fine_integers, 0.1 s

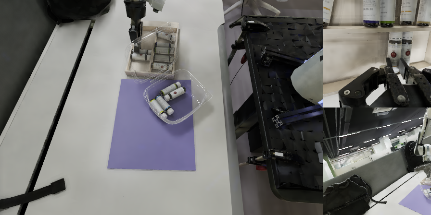R 584 -180 30, 0 41 -91, 4 91 41, 21. Camera 452 351 566, 3 -45 -89, -100 -7 0
58382,-17987,3020,-575,-30648,-6654,2062

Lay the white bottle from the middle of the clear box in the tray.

58575,-18186,2806,-613,-30707,-6598,17
